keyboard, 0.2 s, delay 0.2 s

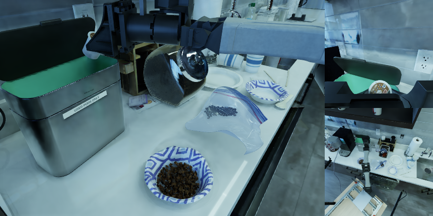R -152 135 477, -97 -1 23, 23 -1 97, 46. Camera 395, 0 54 84, 100 0 0

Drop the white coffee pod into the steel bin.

> a4 r1 w2 e1 j1 x9
